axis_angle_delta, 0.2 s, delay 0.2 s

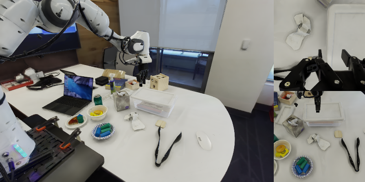R 712 -187 256, -1 0 -100, 100 4 -1, 48. Camera -49 -614 642, 76 47 -45, 52 -85 -2

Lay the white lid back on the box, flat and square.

position: -0.7 0.0 -0.3; rotation: 0.85 0.51 -0.15 0.2; gripper: 4.7
